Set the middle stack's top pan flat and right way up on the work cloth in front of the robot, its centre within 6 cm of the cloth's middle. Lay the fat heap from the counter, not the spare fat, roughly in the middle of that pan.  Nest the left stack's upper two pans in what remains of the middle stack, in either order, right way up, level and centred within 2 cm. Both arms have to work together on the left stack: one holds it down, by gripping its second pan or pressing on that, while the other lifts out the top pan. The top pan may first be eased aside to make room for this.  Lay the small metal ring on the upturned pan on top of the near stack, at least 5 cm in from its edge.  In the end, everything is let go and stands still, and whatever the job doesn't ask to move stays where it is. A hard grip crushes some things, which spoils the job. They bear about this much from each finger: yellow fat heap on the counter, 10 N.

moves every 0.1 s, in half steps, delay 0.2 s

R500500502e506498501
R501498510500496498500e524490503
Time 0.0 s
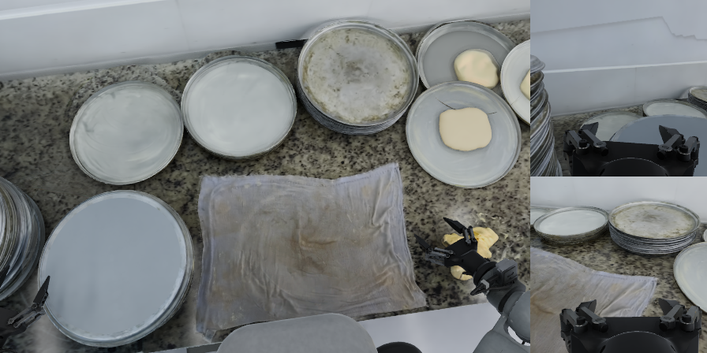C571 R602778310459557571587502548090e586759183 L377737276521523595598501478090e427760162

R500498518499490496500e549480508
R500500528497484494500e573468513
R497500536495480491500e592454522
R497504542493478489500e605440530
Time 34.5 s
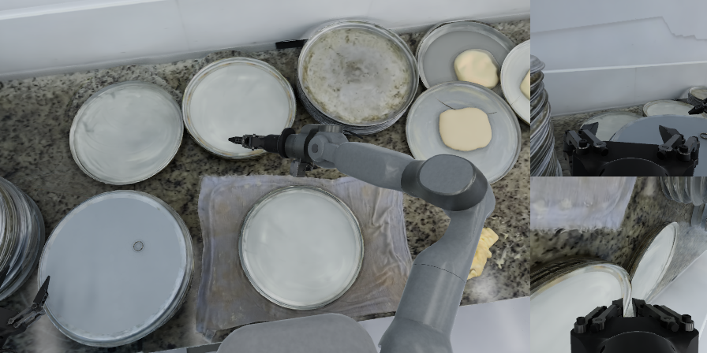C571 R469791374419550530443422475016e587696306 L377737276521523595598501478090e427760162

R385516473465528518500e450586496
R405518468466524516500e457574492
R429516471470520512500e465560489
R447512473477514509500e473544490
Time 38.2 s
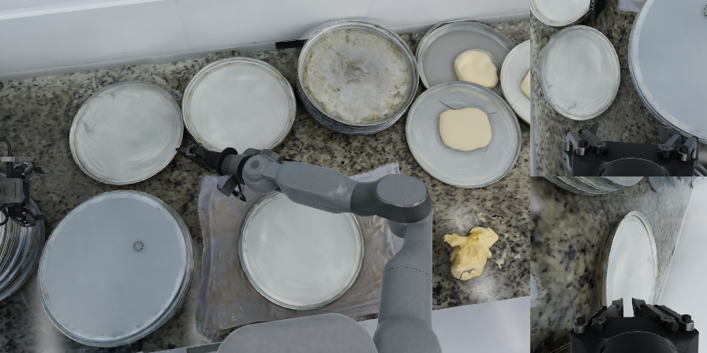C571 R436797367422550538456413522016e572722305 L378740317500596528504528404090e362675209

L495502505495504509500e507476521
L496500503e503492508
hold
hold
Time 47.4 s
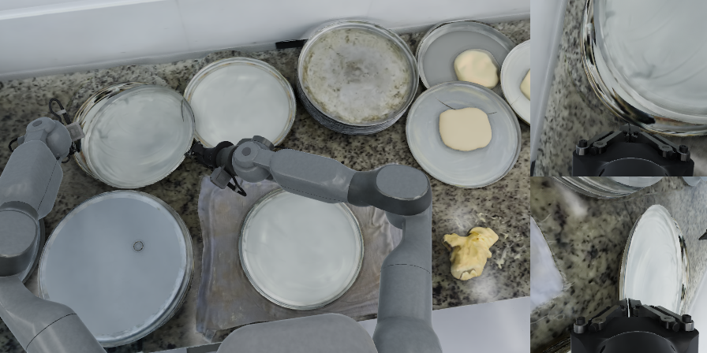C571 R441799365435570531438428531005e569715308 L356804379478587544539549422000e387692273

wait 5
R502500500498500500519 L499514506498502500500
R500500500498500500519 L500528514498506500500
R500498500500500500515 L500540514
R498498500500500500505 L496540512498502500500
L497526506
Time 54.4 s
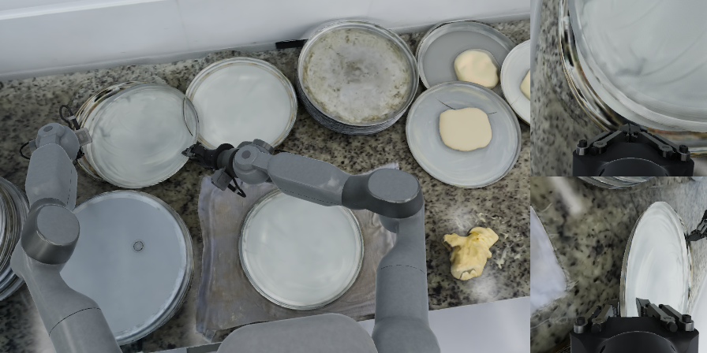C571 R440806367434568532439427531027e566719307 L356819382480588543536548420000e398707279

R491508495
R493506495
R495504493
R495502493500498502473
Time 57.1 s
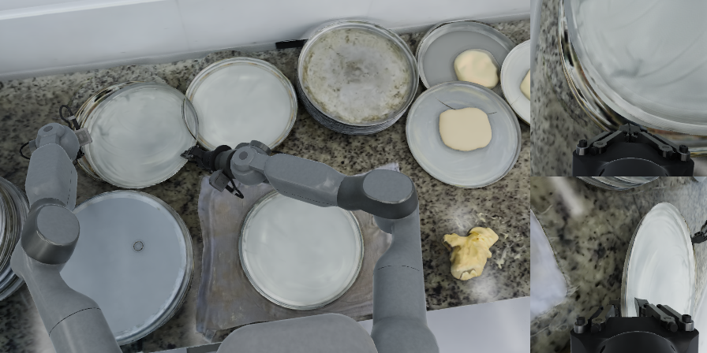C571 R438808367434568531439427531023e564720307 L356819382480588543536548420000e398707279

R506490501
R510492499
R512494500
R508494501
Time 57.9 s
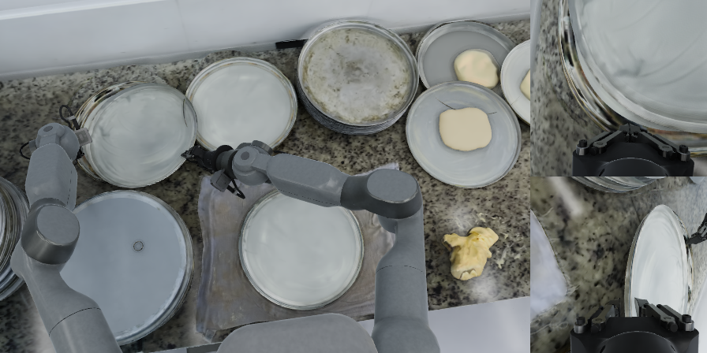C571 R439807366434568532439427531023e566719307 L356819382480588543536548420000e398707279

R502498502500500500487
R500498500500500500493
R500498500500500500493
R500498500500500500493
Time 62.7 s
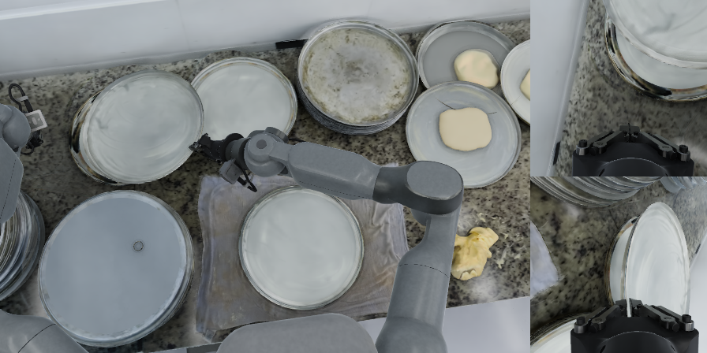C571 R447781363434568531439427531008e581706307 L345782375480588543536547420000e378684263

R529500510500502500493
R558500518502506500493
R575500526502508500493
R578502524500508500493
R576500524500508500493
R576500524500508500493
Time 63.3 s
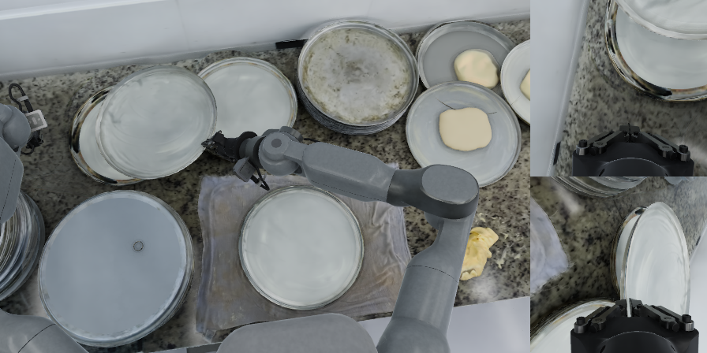C571 R457781366434568534441426533008e588705304 L345782375480588543536548420000e379684263

R574500524502508500493
R576498524502508500493
R574498522500508500493
R576500524500508500493
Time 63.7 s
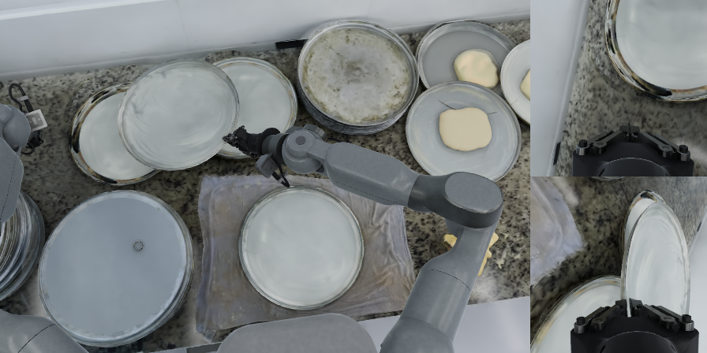C571 R471781370436567537443426535008e597704300 L345782375480588543536548420000e379684263

R576498524502508500493
R576498524502508500493
R574500524500508500493
R576502524500510500493
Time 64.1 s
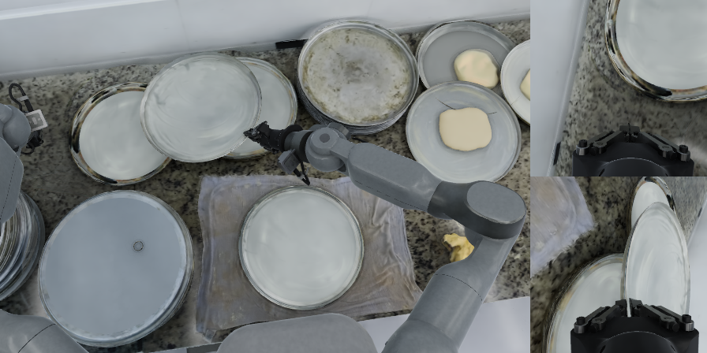C571 R486781375438567541445425538008e605703295 L345782376480588543536548420000e379684263

R570502523502508500493
R568514521500506500493
R568528519500506500493
R556526517500506500493
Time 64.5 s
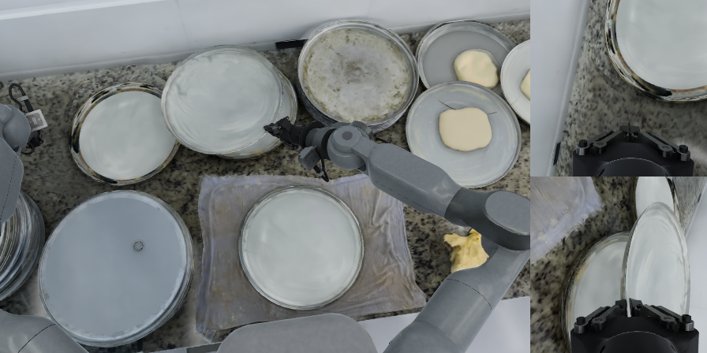C571 R499782379439566544448425540008e612702290 L345782376480588543536548420000e379684263

R545542512
R537556511
R533556506
R516552502
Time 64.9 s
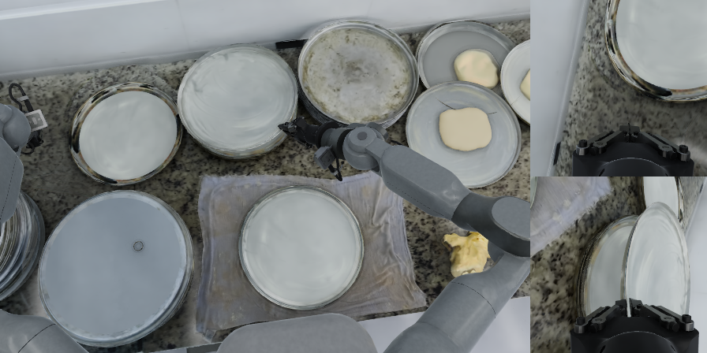C571 R509788382440565546449424541008e614703287 L345782376480588543536548420000e379684263

R498548500
R497550496
R497546496
R496536498
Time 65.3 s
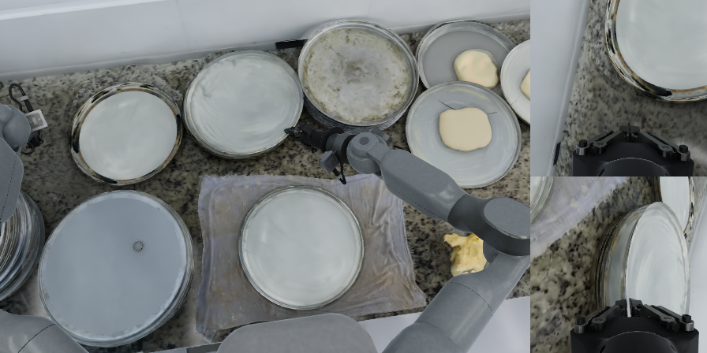C571 R512798383440566546449425541008e613707287 L345782376480588543536548420000e379684263

R497528496
R497516496
R496508498
R497504496500498498515
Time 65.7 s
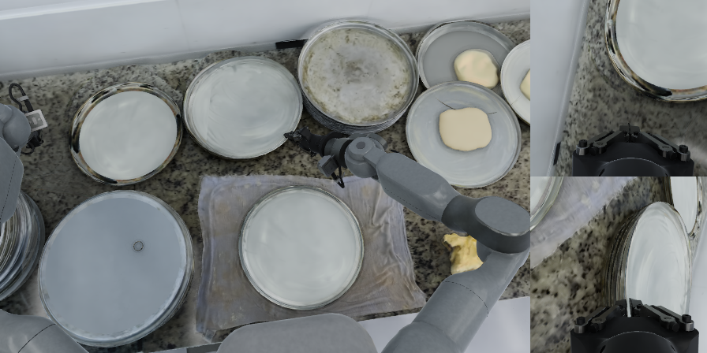C571 R512804383440566546449425542008e611709288 L345782376480588543536548420000e379684263

R497504496500498498515
R497504496498500500512
R498504498
R500504498
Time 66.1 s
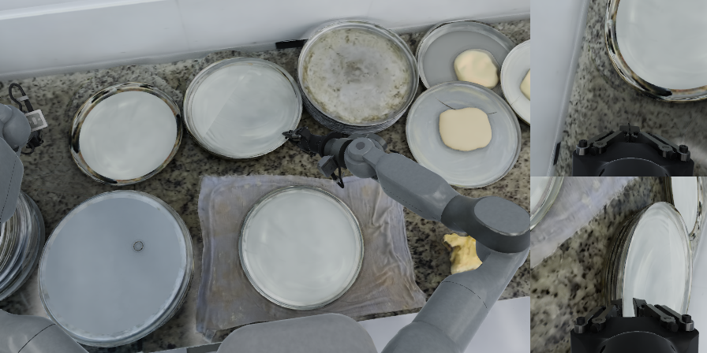C571 R512804383440566546449424541019e611709289 L345782376480588543536548420000e379684263

R502504498
hold
R509494493
R516486488
R522478487
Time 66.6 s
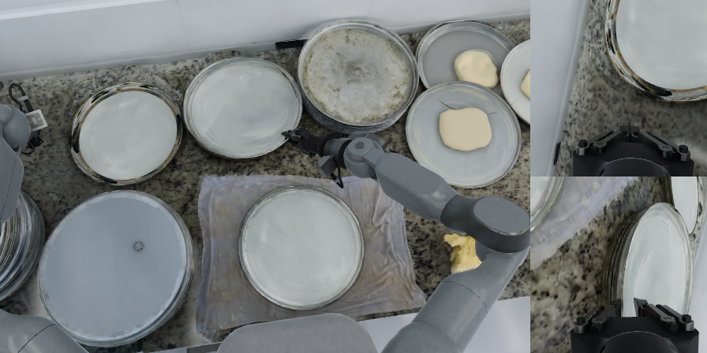C571 R512804383440566546449425542021e611709288 L345782376480588543536548420000e379684263

R526476487
R522486489500500498479
R517498492502500498479
R509502495500500500488
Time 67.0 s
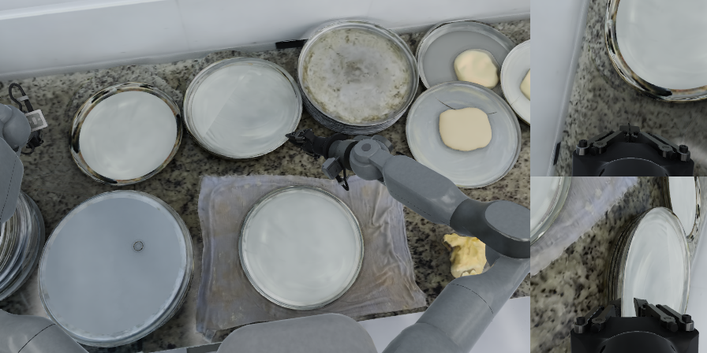C571 R515800380440566545449425542017e614707286 L345782376480588543536548420000e379684263

R504504497
R495512505
R486520512
R480522512
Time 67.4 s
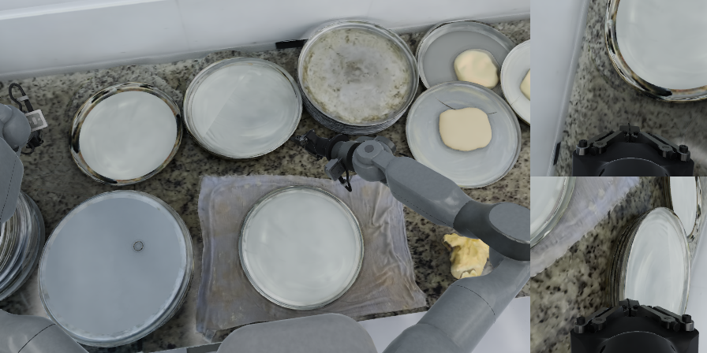C571 R516800379441566546448425541000e615707285 L345782376480588543536548420000e379684263

R481520508
R487516506
R489512505
R494506501
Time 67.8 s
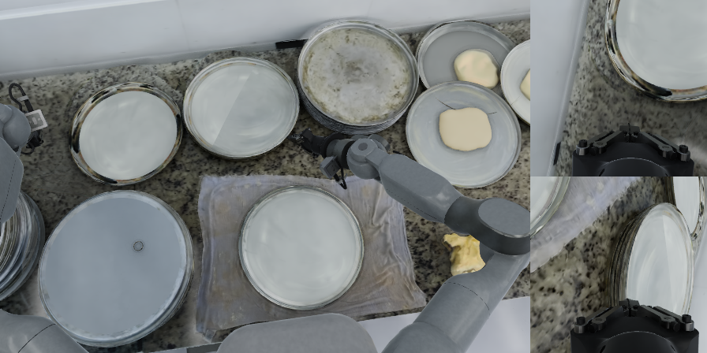C571 R514804382441566546448425541000e612709288 L345782376480588543536548420000e379684263

R494502499
R507480489500500502518
R518458482500500502518
R522416487502502500515
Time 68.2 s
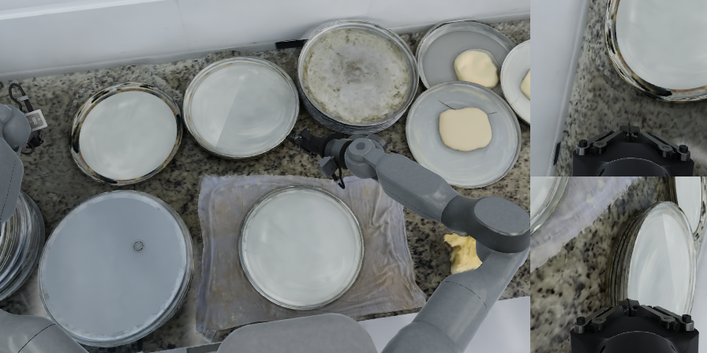C571 R513805382441567545448425542002e612708288 L345782376480588543536548420000e379684263

R517382496502502500505
R508414503
R505464507
hold
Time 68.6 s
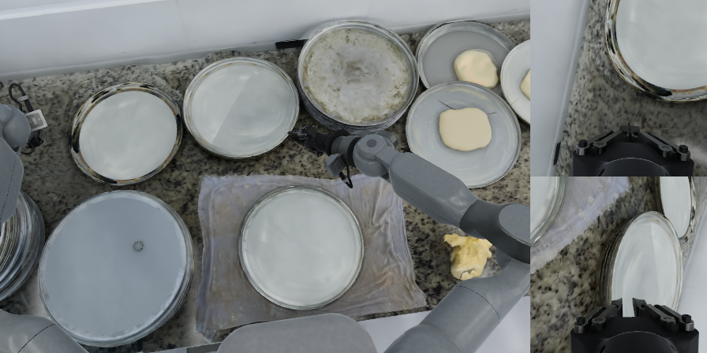C571 R516790379441567545448426542017e617703284 L345782376480588543536548420000e379684263

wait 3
R484506500500500502500e493506507
R435518502504498502500e468518530
R365530501505494505500e432536560
R296540484507490509500e395556579
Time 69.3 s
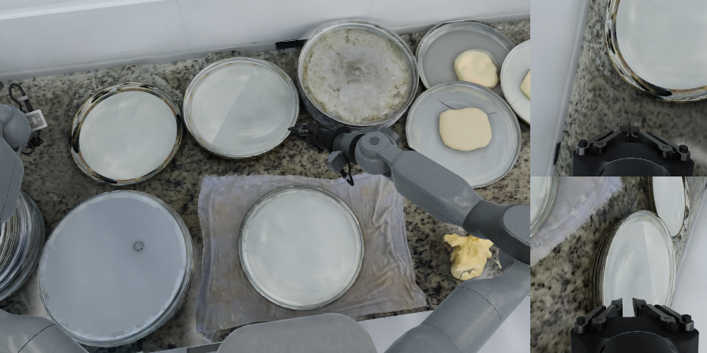C571 R514788380441566547449425541017e616703284 L345782376480588543536548420000e379684263

R253540464509490511500e369570580
R230536435508488515500e350578571
R231524413508488517500e344576552
R260512404506490515500e354570534
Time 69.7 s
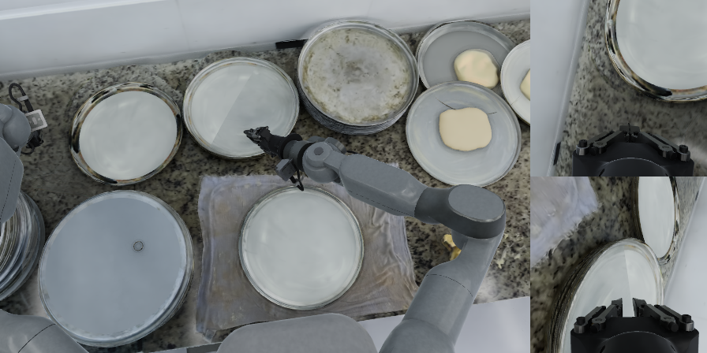C571 R478795379436559549452419535017e597713297 L345782376480588543536548420000e379684263

R306502410504492515500e379556517
R375494439503494510500e423534506
R445498471e466514502
R486498496
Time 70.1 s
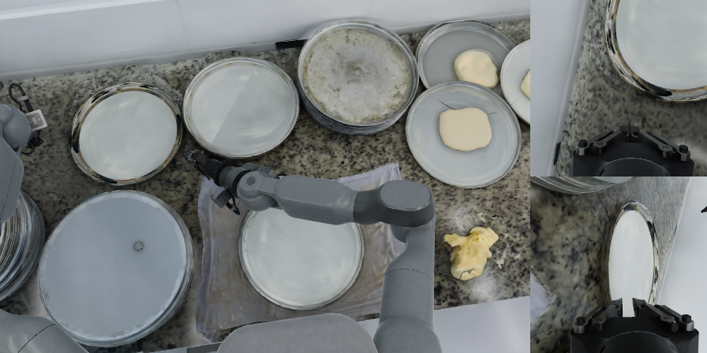C571 R437797363429550548459414529017e573725303 L345782376480588543536548420000e379684263

R499498504
hold
hold
hold
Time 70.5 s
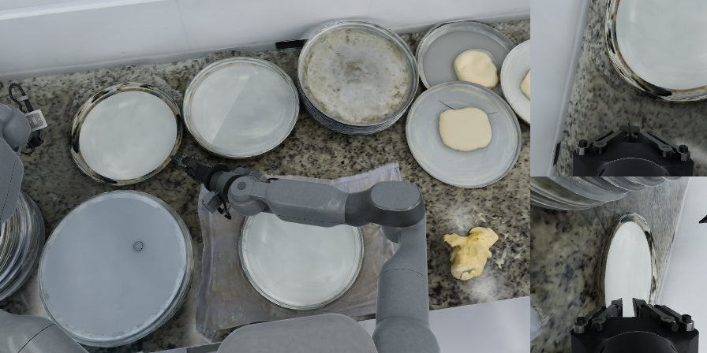C571 R433797361428550548459413528017e569726304 L345782376480588543536548420000e379684263

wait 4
R496516501 L500500500498500500540
R494534503 L500500500498500500540
R492546501 L500502498500500500540
R494548499 L501502496500498500540
R494544501 L499502496500498500540
R494540501 L500500500500500500538
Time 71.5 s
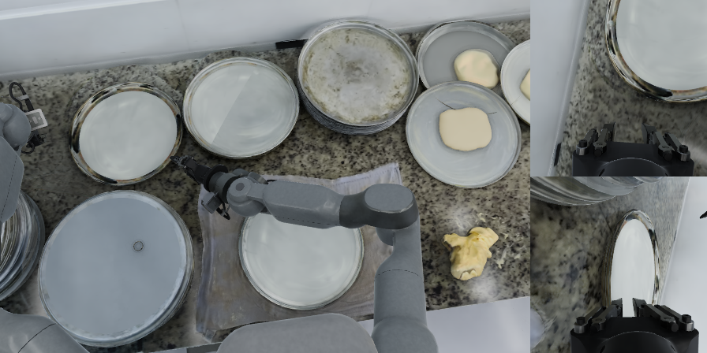C571 R431803362428549548460413528017e567729303 L345782376480588543536547420046e379684263

R494530499 L500500500500500500522
R497516496 L498500500500500500509
R499506496
R492502503
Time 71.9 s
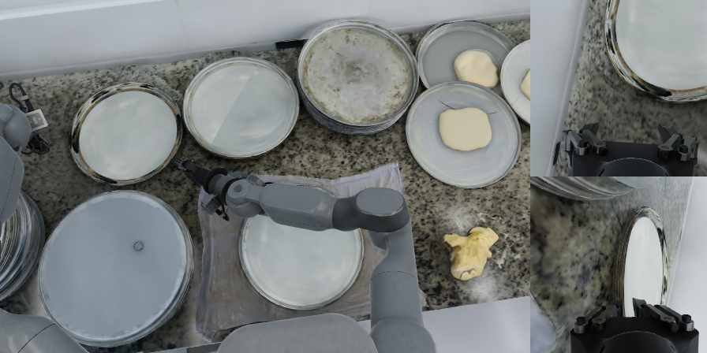C571 R430809363428549548460413528017e563732302 L345782376480588543536547420088e379684263

R487502506
R487502506
R489500507
R489500507
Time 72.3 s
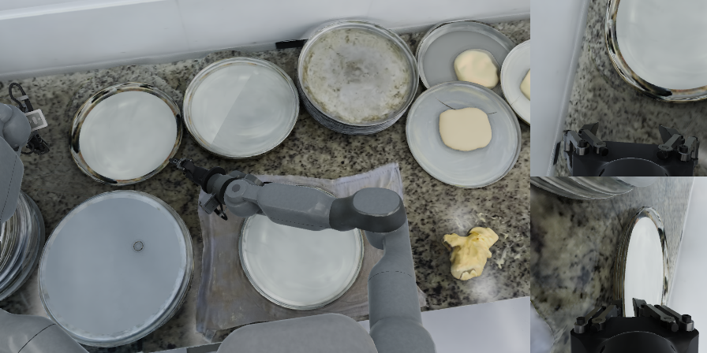C571 R429810364428549548459413528017e562733302 L345782376480588543536547420089e379684263

R489500505
R492500503
R494504503
R494506503
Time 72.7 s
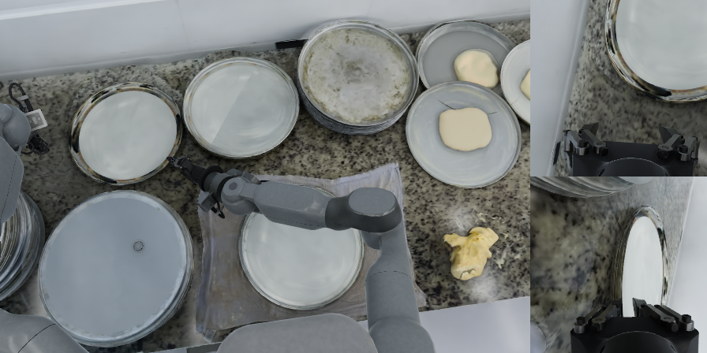C571 R427810365428549548460413528017e560733302 L345782376480588543536547420089e379684263

R496506501
R500506498e501510494
R502506496e503510494
R502506496498500500483
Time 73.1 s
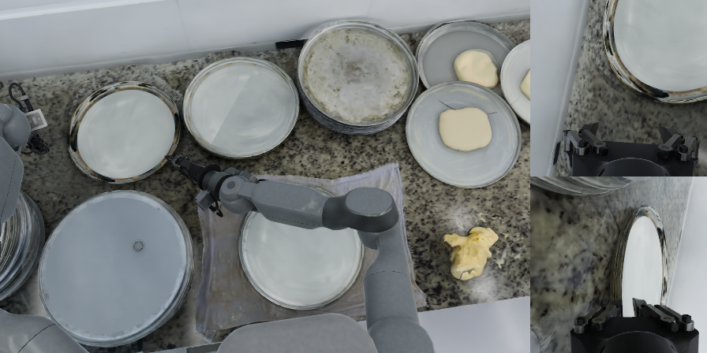C571 R426810366428549548460413528017e558733302 L345782376480588543536547420089e379684263

R502506496498500500483
R502502498500500500490
hold
hold
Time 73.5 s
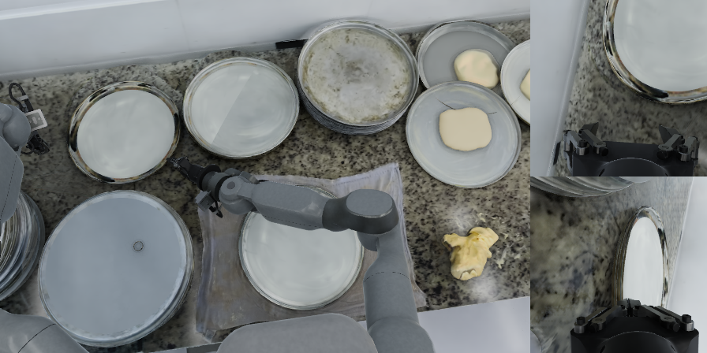C571 R426810366427549548460413528004e558734301 L345782376480588543536547420089e379684263

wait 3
R502492498495500493497
R502480496489500489497
R505464495488500486497
R505454491488500484497
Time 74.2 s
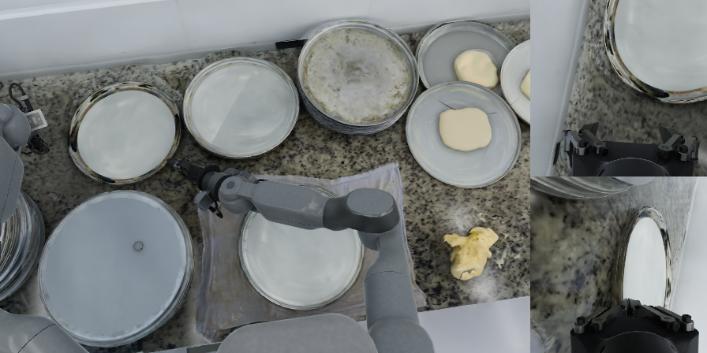C571 R426810365429553547457415531004e559733302 L345782376480588543536547420089e379684263

R506458483489500489497
R505466478493498493497
R504478482497498496497
R506488489
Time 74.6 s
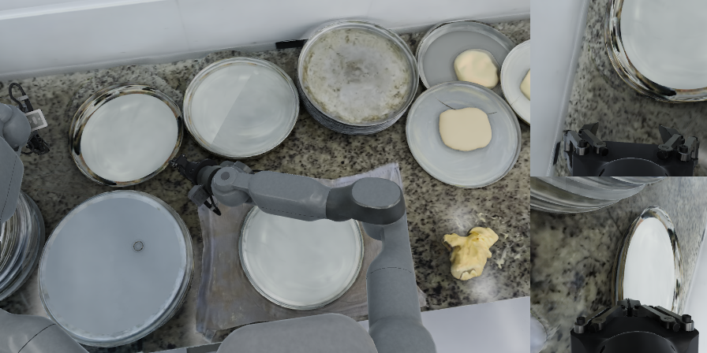C571 R429805361435564541448423538004e560726305 L345782376480588543536547420089e379684263

R504496486498500500497
R504500486
R504500488
R501500492
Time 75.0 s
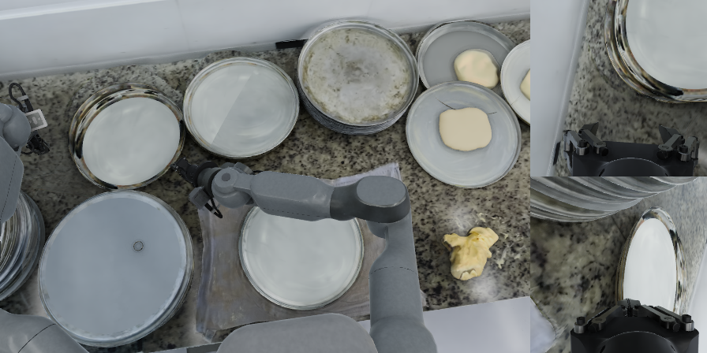C571 R430804358437566540447425540003e562724306 L345782376480588543536547420089e379684263

R501500494
R499502496
R501504494
R501504492
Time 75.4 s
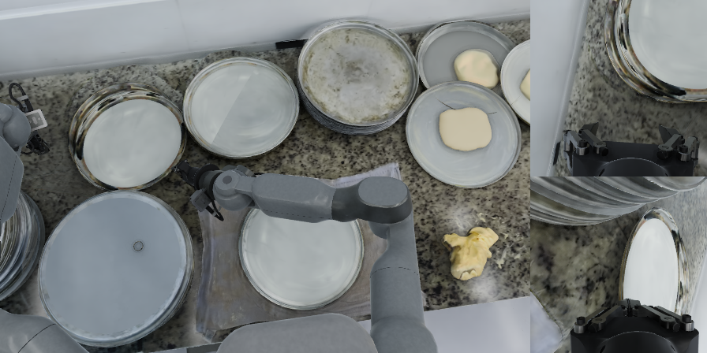C571 R431805356437566540447425540003e563725305 L345782376480588543536547420089e379684263

R501504494
R500504498
R500504498
hold
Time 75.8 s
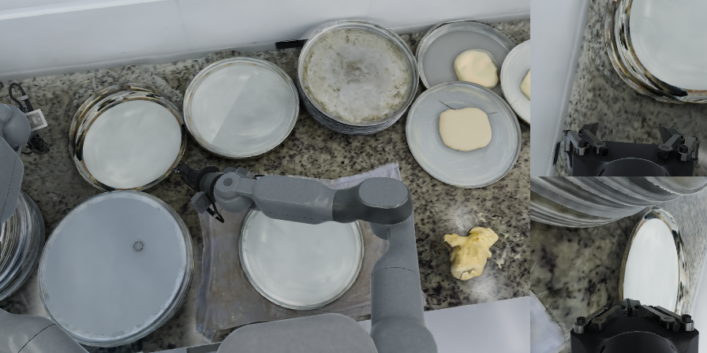C571 R431805356436566540447425540003e563725305 L345782376480588543536547420089e379684263

Re501510496
Re501510496
hold
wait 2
R500500500500500498526
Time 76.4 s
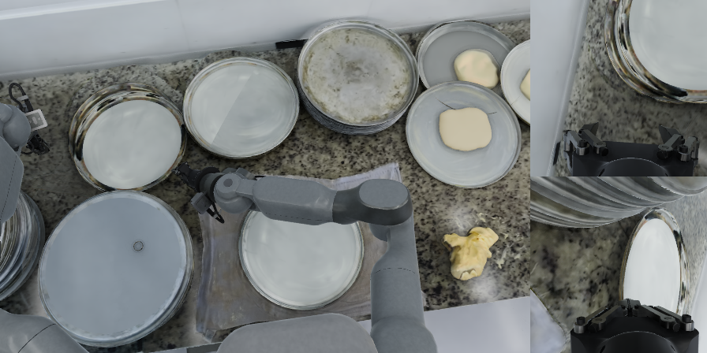C571 R431806355436566540447425540003e563726305 L345782376480588543536547420089e379684263

R500500502500500498526
R498496504502500500520
R496494501502500500506
R496496499
R496496499
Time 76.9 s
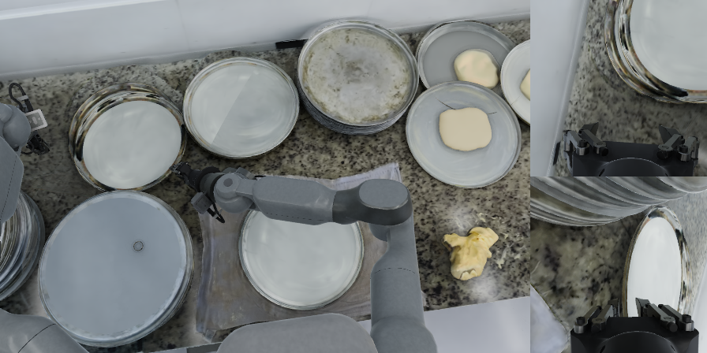C571 R432807355437567540446426540027e563726305 L345782376480588543536547420089e379684263

hold
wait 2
R494506503
R489512507
R487514506
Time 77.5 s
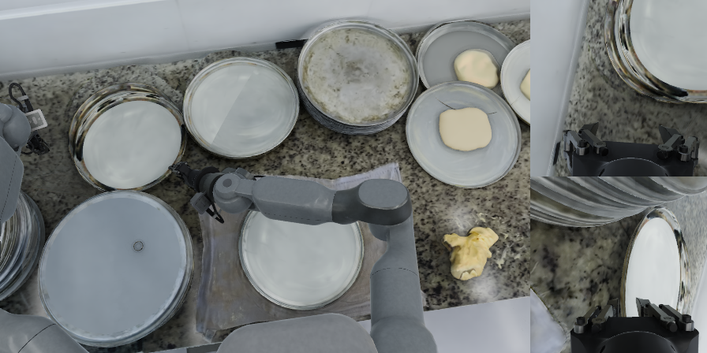C571 R431806356437566540447425540027e563726305 L345782376480588543536547420089e379684263

R492512503
R494510501
R494510501
R494510503
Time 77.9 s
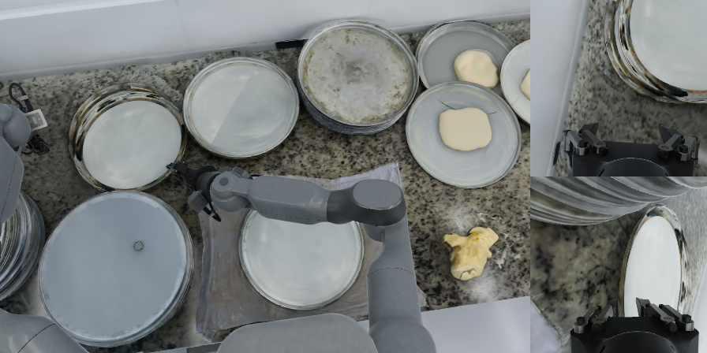C571 R429808357437566540447425540027e560727305 L345782376480588543536547420089e379684263

R494512503
R494512503
R496508499
R498506498
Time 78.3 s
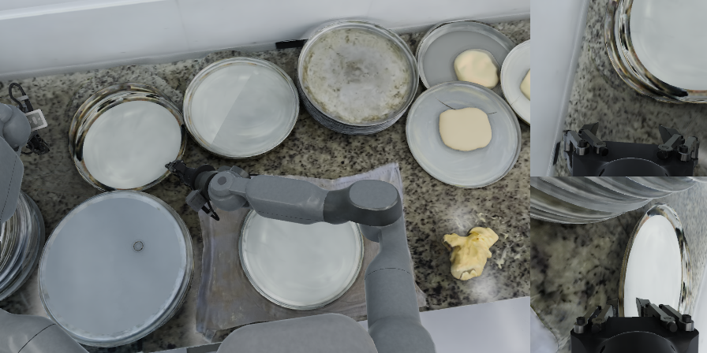C571 R428809358437566540447425540027e558728304 L345782376480588543536547420089e379684263

R500504498
R500504498500500500473
R500504498500500500473
R500504498498500500483
